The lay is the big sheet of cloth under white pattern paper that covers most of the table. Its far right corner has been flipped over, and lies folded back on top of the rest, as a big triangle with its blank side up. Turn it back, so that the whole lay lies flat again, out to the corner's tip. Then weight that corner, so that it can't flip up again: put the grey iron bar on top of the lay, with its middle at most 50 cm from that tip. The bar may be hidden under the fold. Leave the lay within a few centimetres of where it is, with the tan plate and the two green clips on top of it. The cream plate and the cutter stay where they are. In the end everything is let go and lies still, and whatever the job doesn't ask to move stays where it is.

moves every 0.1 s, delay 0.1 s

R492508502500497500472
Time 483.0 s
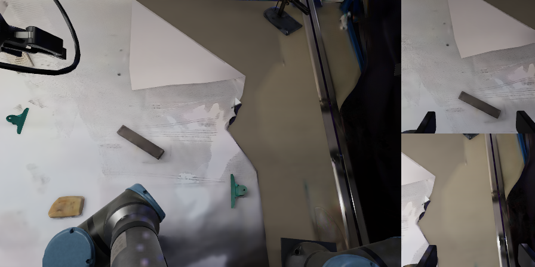C566 R599585320503588548600500493087 L420587334504589545600500491088

R484516505500494500472
R468531509500488500473
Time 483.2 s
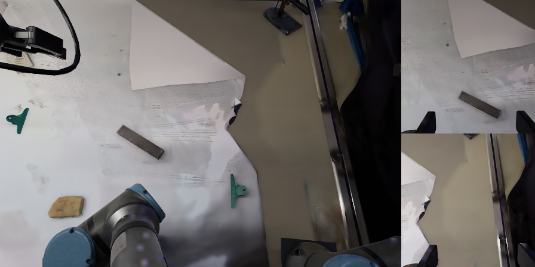C566 R598586321503588548600500494079 L420587334504589545600500491088

R458541512500485500489
R448551515500481500500
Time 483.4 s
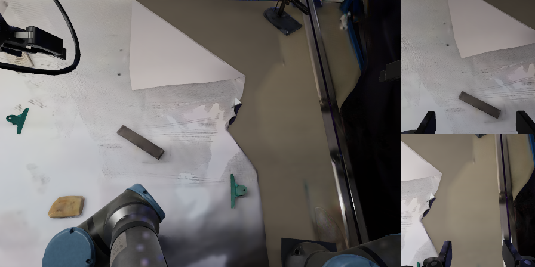C566 R592592323499588548600500502059 L420587334504589545600500491088

R444555516500479500500
R441556519500478500500
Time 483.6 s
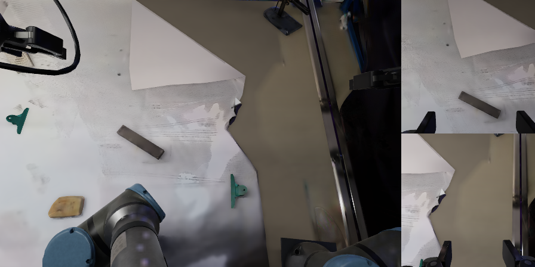C566 R583602325493588548599500514059 L420587334504589545600500491088

R440554520500478500500
R439550525500479500500
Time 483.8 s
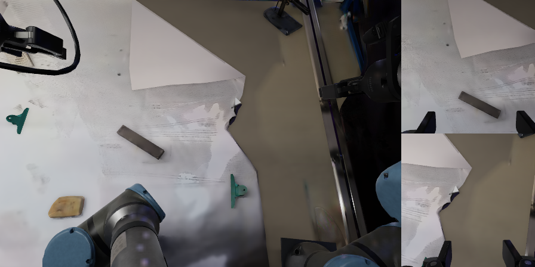C566 R572612329487588546596500528059 L420587334504589545600500491088

R437548527499478499500
R436544531499479499500
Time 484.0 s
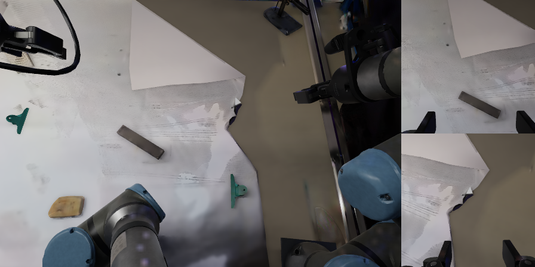C566 R561621334480588544592500540059 L420587334504589545600500491088

R435542532500478499500
R435540534500479500500
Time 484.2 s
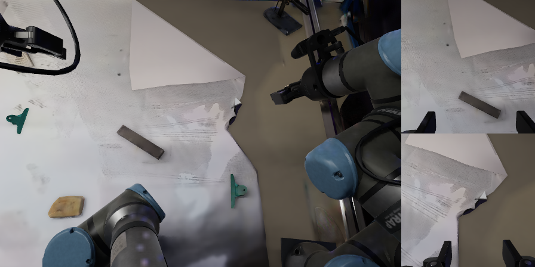C566 R549629339475588540585500552059 L420587334504589545600500491088

R435538534500479500500
R435538534500479500500
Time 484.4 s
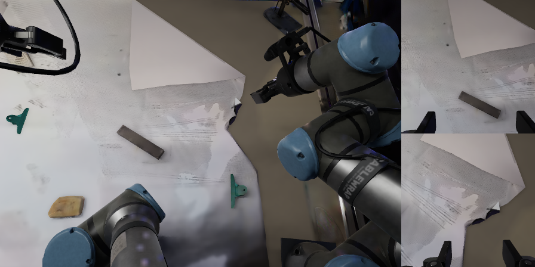C566 R538637346470588537577500563059 L420587334504589545600500491088

R435538534500479500500
R434539534500479500500
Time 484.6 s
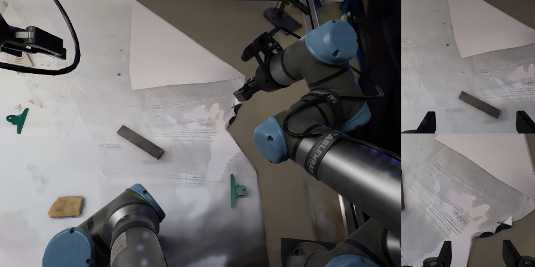C566 R526644352466588533568500573059 L420587334504589545600500491088

R434538534500479500500
R434539534500478500500
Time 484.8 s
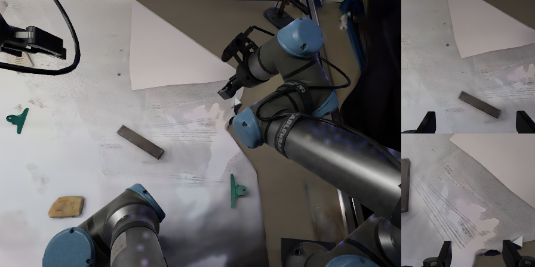C566 R514651359462588528558500582059 L420587334504589545600500491088

R435539534500479500500
R435539534500479500500
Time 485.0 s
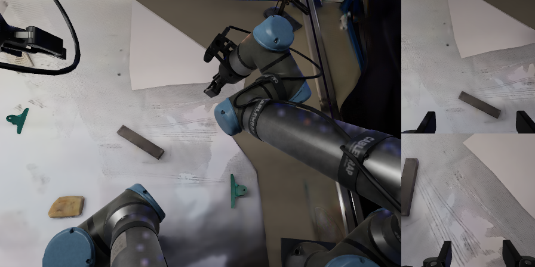C566 R502658365458588522546500589059 L420587334504589545600500491088

R435539534500479500500
R435539533499478500500
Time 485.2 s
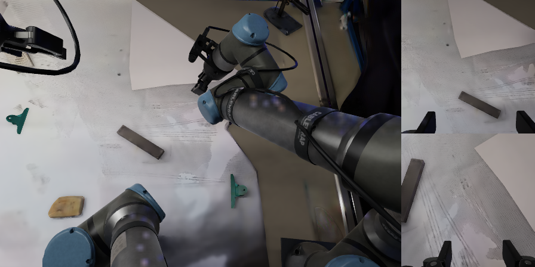C566 R491665372456588517534499594059 L420587334504589545600500491088

R435540533499479500500
R435540533500479500500
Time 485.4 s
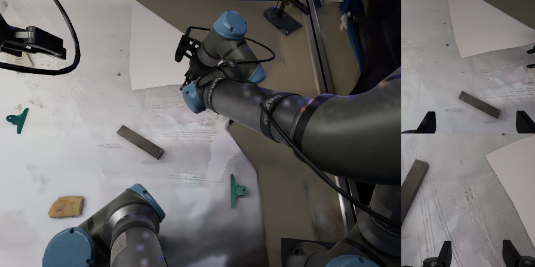C566 R479672378454588510521500598059 L420587334504589545600500491088

R435540533500479500500
R440537530500480500500
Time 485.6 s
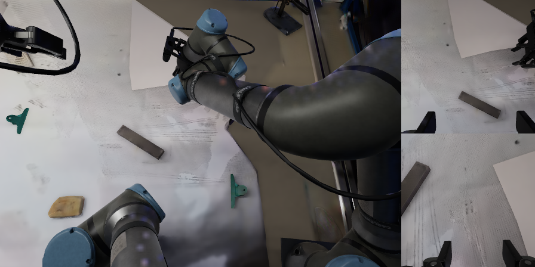C566 R467679385453588504508500600059 L420587334504589545600500491088

R445534527500482499500
R459526519500487499500
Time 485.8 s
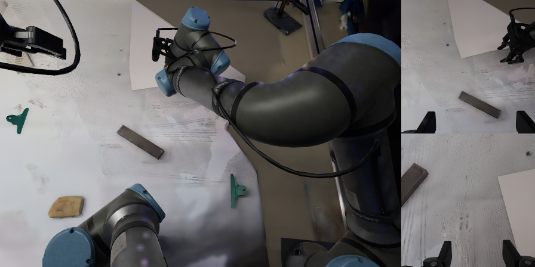C566 R457686391453588498495500600059 L420587334504589545600500491088

R469519514500490500500
R485510506500495500500
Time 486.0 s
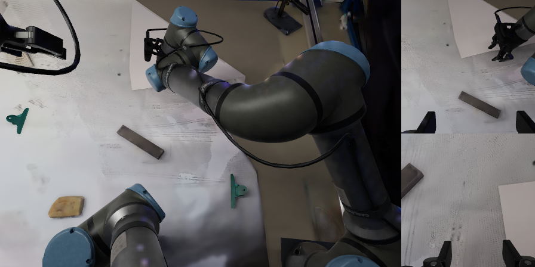C566 R449690394454588494487500599059 L420587334504589545600500491088

R492505502
R498501498
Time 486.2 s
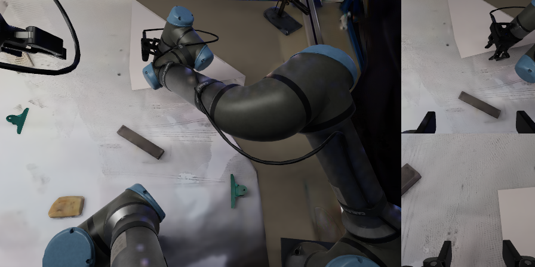C566 R447692396454588493484500599059 L420587334504589545600500491088

R498500498
R498500498
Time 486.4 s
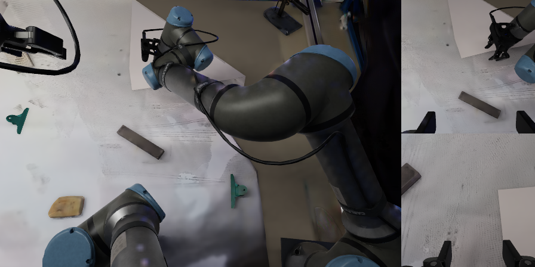C566 R447692396454589493484500599059 L420587334504589545600500491088

R499500498
R499500499
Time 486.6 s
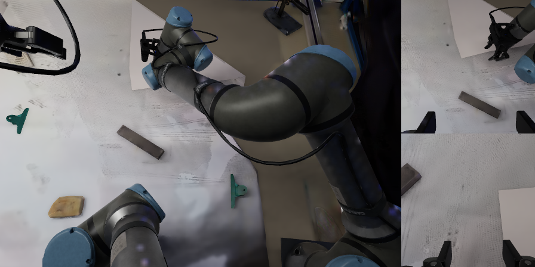C566 R447692396454589493484500599059 L420587334504589545600500491088

hold
hold
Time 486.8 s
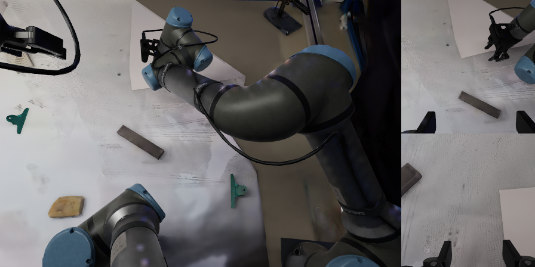C566 R447692395454589493484500599059 L420587334504589545600500491088

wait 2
R501507506
R502515511
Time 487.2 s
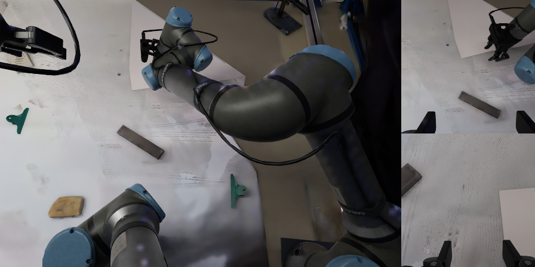C566 R446692395454589493484500599059 L420587334504589545600500491088

R505532521
R509543529
